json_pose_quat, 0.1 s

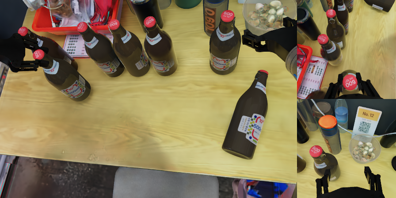R 462 -325 220, 78 22 -59, 27 -96 0, 72. L 415 175 240, 16 -67 -73, -97 -24 1, 29. Camera 149 -209 704, 31 24 -92, 6 -97 -23
{"right": {"position": [0.462, -0.325, 0.220], "rotation": [0.061, -0.882, -0.120, -0.451], "gripper": 0.072}, "left": {"position": [0.415, 0.175, 0.240], "rotation": [0.230, 0.734, -0.572, 0.286], "gripper": 0.029}}

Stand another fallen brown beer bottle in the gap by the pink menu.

{"left": {"position": [0.420, 0.173, 0.249], "rotation": [0.232, 0.729, -0.573, 0.295], "gripper": 0.000}}
